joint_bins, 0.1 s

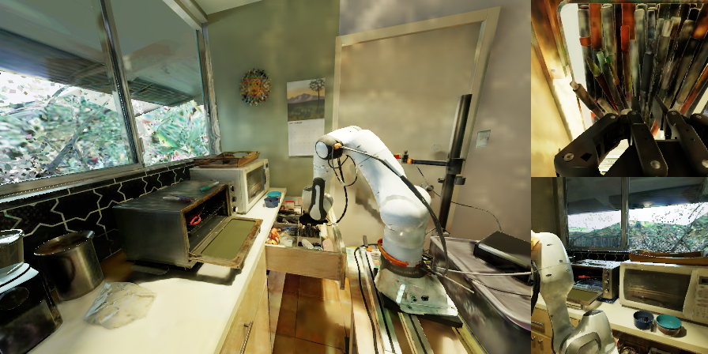R joints -27 35 -22 -132 -26 182 66, 365 -431 -141, 4 -33 -94, 99 12 0, 23. Camera 239 658 480, 36 -91 -23, -93 -36 -5

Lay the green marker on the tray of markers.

128 127 128 127 128 127 128 65
